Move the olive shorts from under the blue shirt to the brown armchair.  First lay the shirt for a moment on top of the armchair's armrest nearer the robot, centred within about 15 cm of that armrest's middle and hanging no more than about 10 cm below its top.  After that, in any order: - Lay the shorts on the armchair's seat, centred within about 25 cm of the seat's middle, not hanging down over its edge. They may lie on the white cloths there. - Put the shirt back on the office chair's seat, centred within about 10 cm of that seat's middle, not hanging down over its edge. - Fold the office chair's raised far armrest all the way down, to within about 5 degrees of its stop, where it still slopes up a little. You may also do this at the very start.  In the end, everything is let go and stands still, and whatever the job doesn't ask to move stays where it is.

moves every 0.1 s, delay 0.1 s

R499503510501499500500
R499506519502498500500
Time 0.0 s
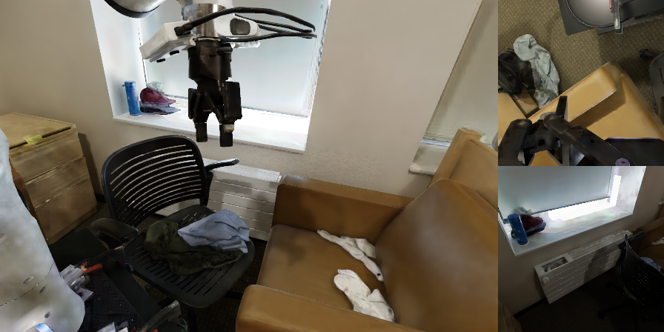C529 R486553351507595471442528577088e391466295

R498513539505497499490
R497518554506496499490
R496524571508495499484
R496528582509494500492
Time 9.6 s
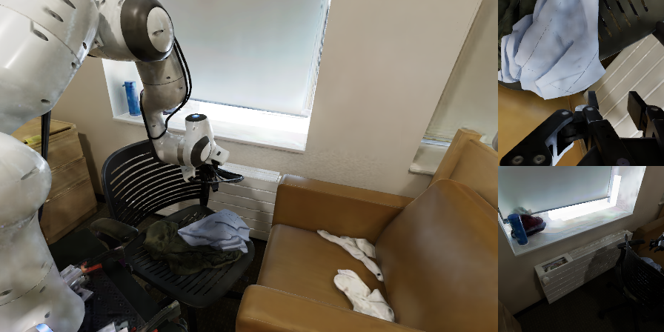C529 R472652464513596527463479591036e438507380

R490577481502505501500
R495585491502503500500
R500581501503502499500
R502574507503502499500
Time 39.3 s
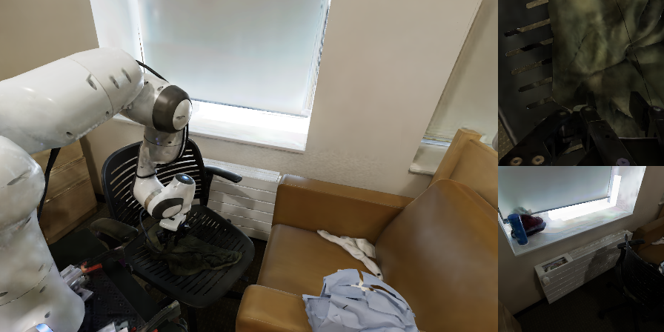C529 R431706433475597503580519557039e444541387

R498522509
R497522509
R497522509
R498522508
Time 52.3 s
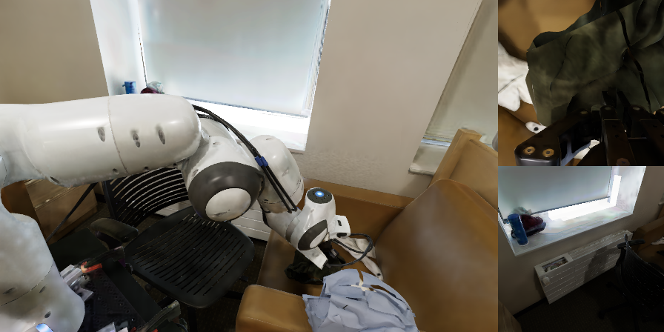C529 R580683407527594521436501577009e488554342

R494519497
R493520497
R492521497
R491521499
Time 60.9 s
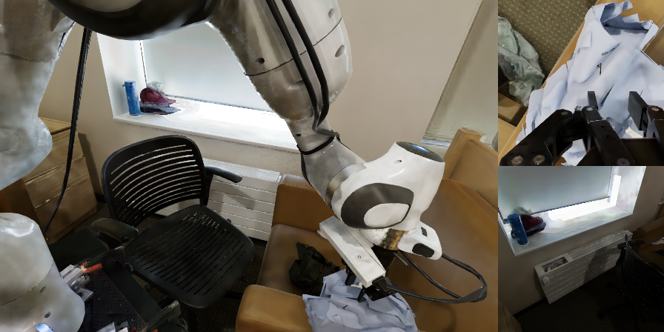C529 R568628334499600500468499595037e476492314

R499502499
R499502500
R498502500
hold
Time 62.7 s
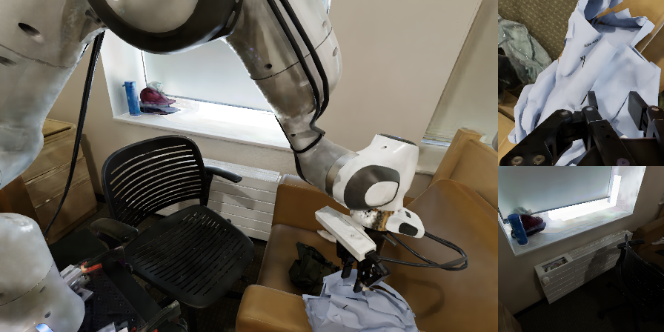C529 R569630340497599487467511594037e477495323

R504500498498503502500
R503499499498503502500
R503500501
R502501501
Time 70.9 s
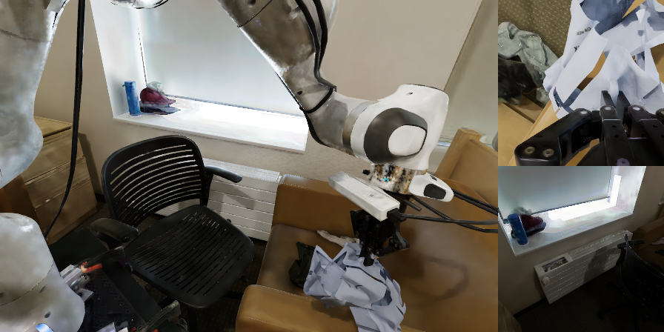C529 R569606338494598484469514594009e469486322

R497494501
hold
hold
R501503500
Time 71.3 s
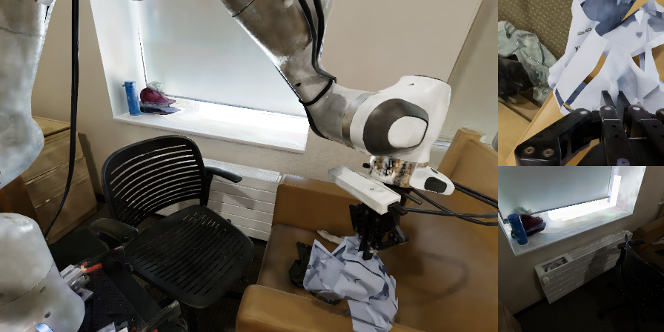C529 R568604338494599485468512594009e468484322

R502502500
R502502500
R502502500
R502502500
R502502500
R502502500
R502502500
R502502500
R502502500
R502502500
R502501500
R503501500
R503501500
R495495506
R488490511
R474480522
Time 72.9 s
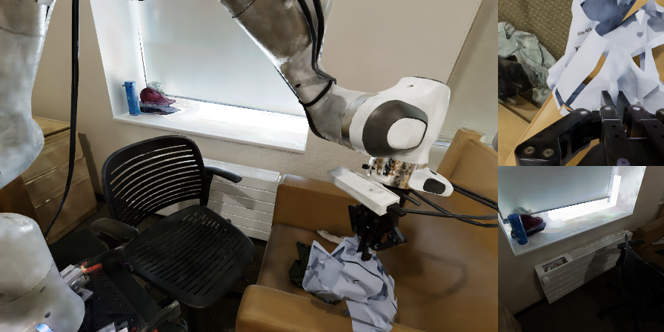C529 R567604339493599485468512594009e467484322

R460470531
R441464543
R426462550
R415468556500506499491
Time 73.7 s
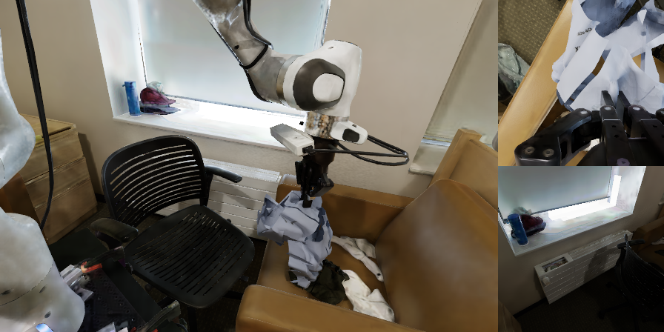C529 R537594370494599490473508596009e448472327

R419501554505512495491
R422507555505512495491
R424511555506513494491
R428521554506513496491
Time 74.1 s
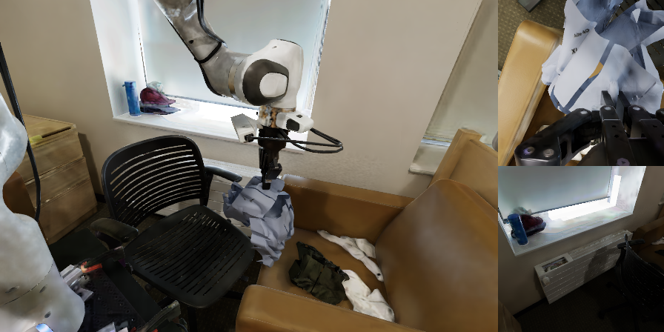C529 R512597393497600496484503599009e438468330

R431528553506513497491
R438540550505512499491
R445551549505512501491
R453565546505512502491
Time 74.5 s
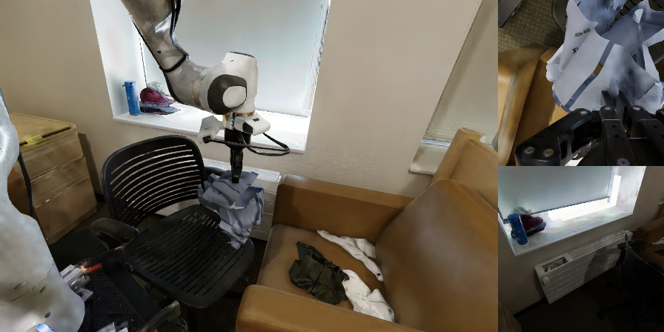C529 R494606409498600502493498600009e437469334

R460574544505512503491
R467579538504510502491
R473579534503509501491
R482578528502506500491
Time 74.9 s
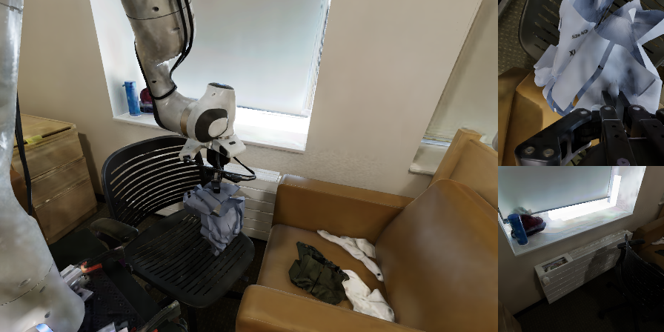C529 R480626421495600508504492600009e445477346

R487577525501504499491
R489577521
R489576520
R483567522
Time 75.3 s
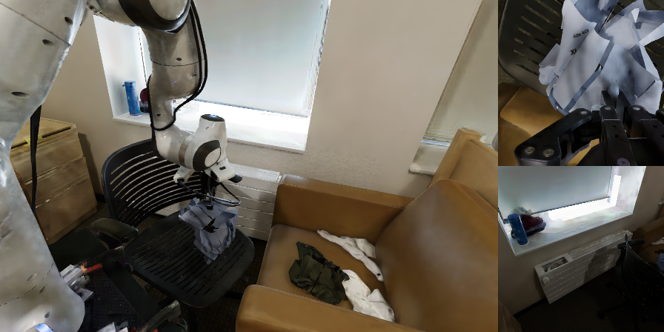C529 R473649427495599510507491599009e452492360

R478558525
R472545530
R467536532
R465533530
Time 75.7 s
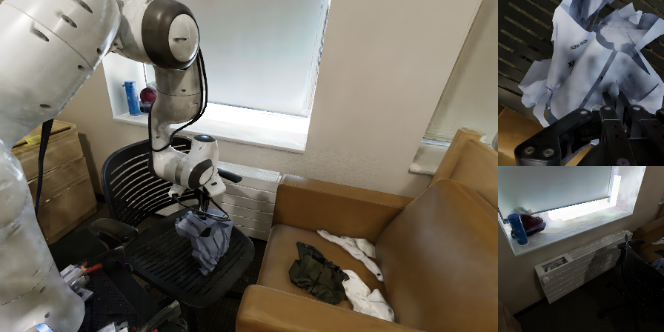C529 R465666434495599510507491599009e452506372

R465532529
R470535526
R475538524
R481540520
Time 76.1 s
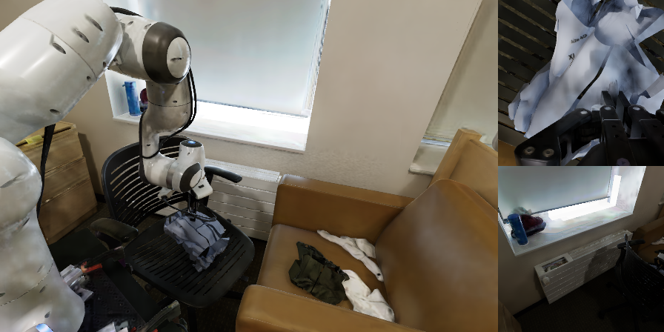C529 R453675442495599509506491599009e446515380

R485541517
R490539514
R494536512
R497533510
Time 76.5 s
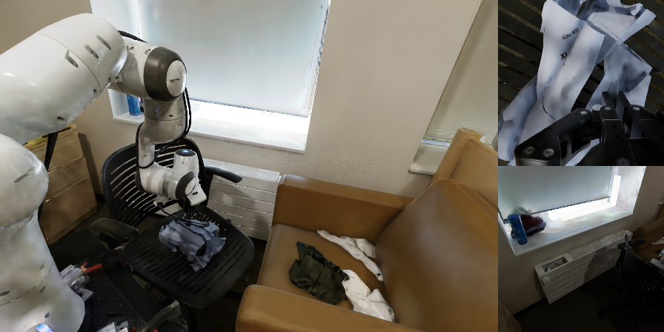C529 R448686446495599509507491599009e442525385

R498531508
R499522507
R500514506
R501506504
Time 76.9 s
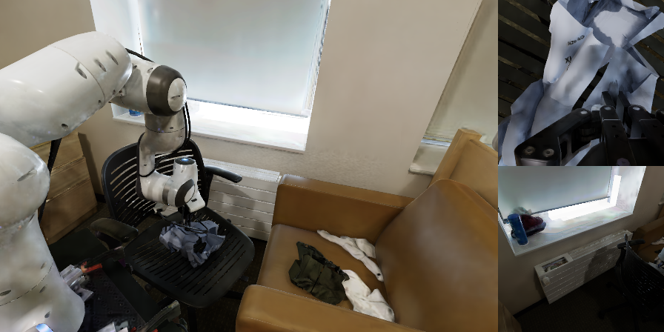C529 R447694447495599509507491599009e441533387

R502502503
R502501501
hold
hold
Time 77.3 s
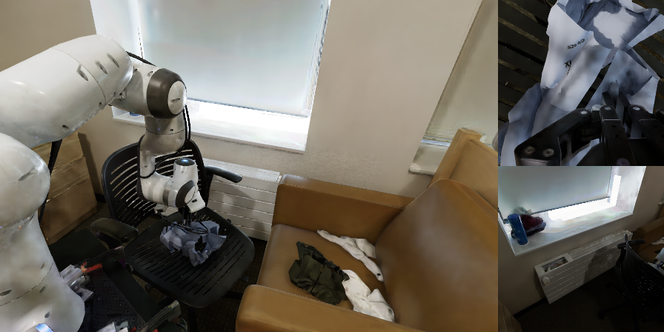C529 R447695448495599510507491599009e441534388

hold
hold
hold
hold
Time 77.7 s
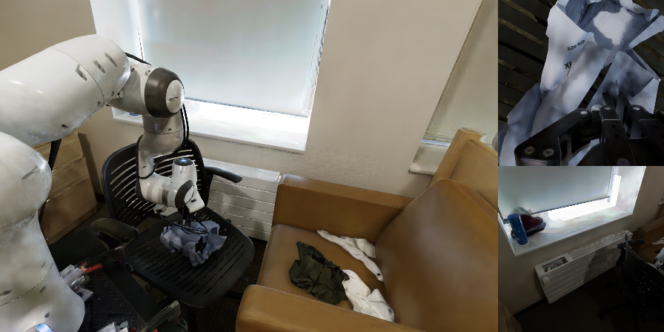C529 R447695448497599509508491599009e439535388

hold
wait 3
R500500500500500501535
R500500500500500501535
R500500500500500501534
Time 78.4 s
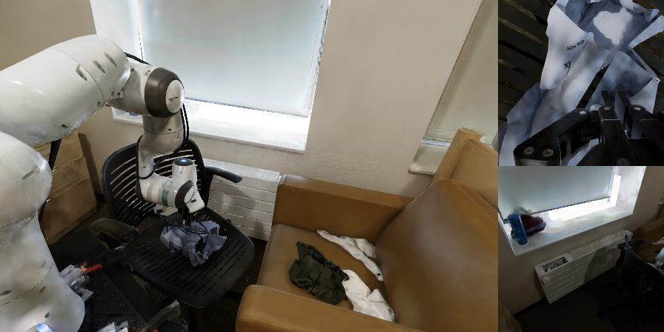C529 R447695448497600509508491599015e439535388

R500499500500500501523
R499499501500499501514
R498499501
R497499501
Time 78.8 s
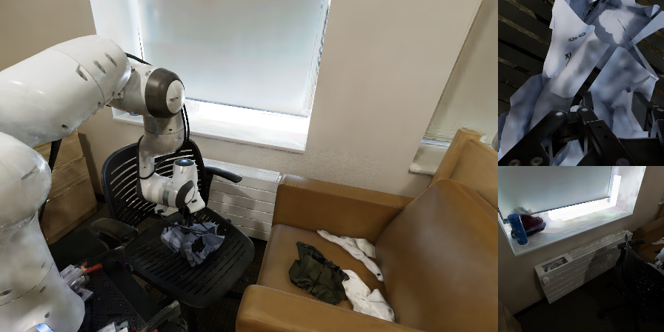C529 R448696448497599509509491599044e440535388

R497499500
hold
hold
hold
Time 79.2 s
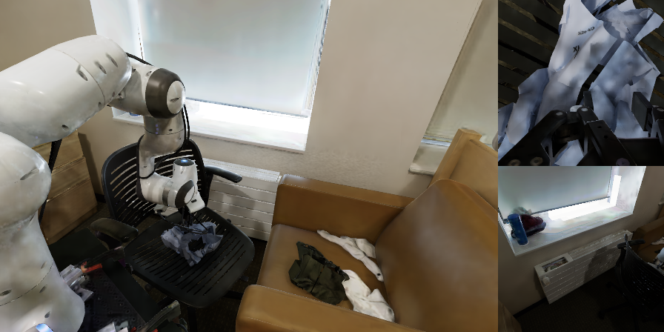C529 R447695448496599510508491599044e440535388

hold
hold
R500490499
R500479499
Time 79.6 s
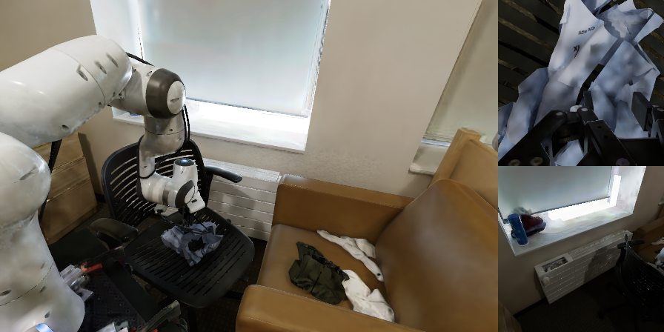C529 R447695448496599510508491599044e440534388

R501459498
R501440495
R505421487498500500514
R508407479498500500514
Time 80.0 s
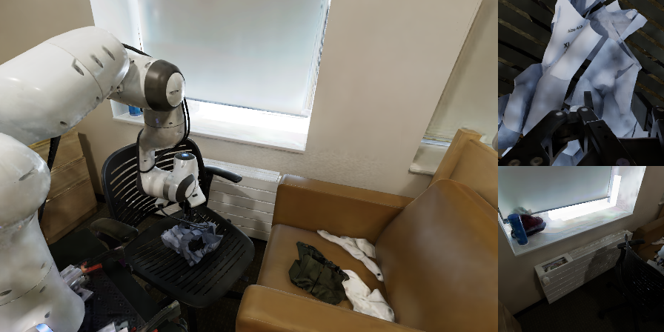C529 R448685451496599511507489599047e440525385

R511401471497500500525
R513399464497500500515
R512408462498501500524
R510416463498501500515
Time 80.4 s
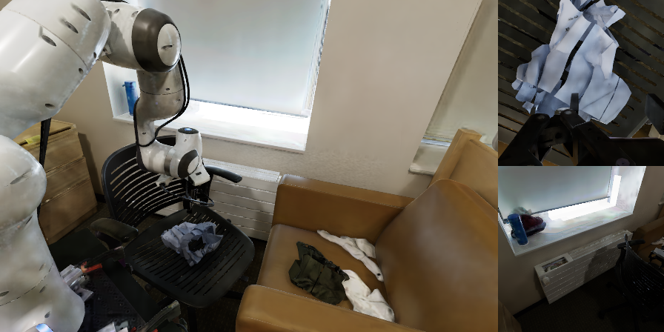C529 R453662449496599511507490599072e441507378

R506434467498501500513
R502448472498501500505
R498467479
R496481485
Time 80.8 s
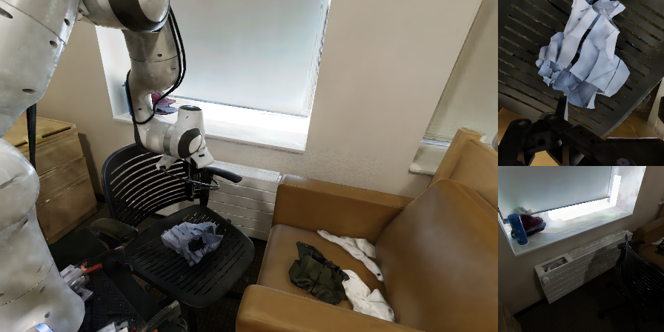C529 R457644442497600509507491599088e440491368

R495490489
R496494492
R497494493
R497494495
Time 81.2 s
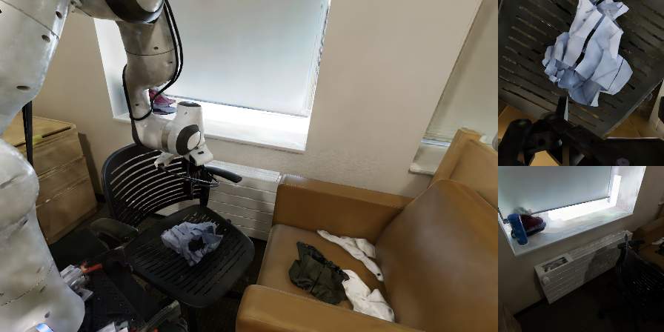C529 R456642440497600509507492599088e440488365

R498493496
R498494497
R499496498
R499498499
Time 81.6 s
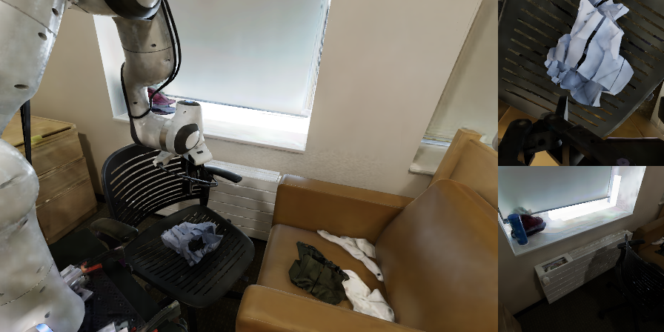C529 R456640439496600509508492599088e439487365

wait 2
R500502501
R500502501
R500502501
R500502501
R500502501
R500502501
R501502501
R501502501
R501502501
R501502501
R501502501
R501501501
R501501501
R502501502
R502500502
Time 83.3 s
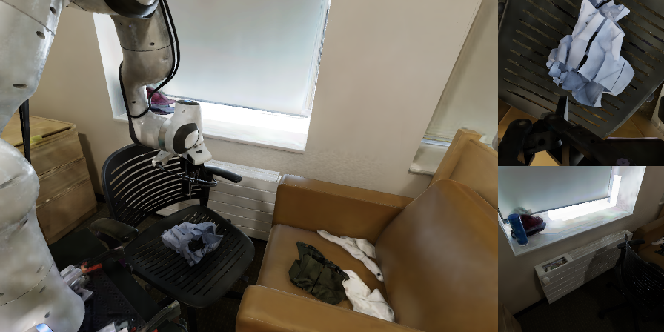C529 R455640439496600509508492599088e439487364

R502500502
R501500502
hold
hold
hold
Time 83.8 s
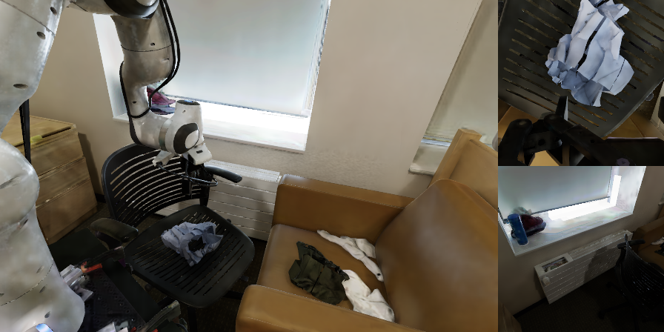C529 R455640439496600509508492599088e439487364

hold
hold
hold
hold
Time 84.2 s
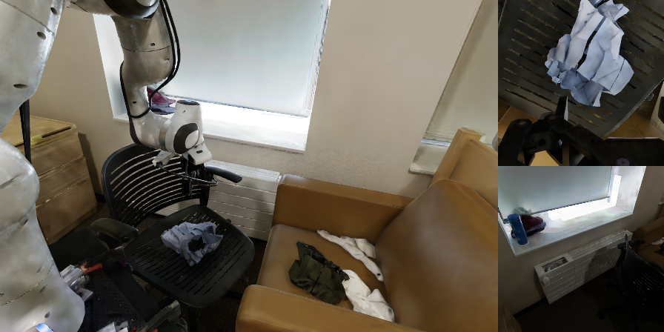C529 R455640439496600509508492599088e439487364

hold
hold
hold
hold
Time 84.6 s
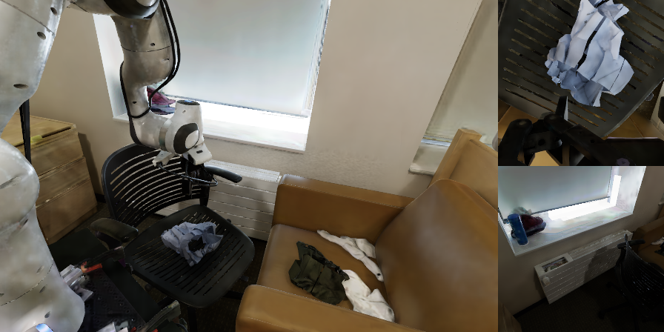C529 R455640439496600509508492599088e439487364

done
